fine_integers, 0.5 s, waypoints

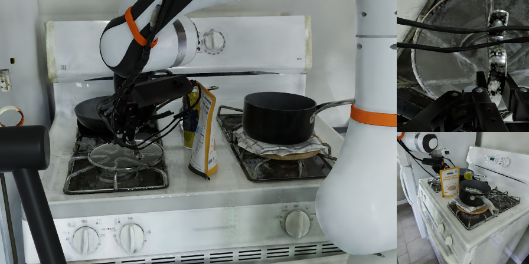R 546 312 76, 21 14 -97, -55 83 0, 16. Camera -509 361 494, 92 -18 -36, -20 -98 0
54610,31211,7625,-8335,27701,1121,1647

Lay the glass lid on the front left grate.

56098,32690,7497,-8383,27446,1148,3599
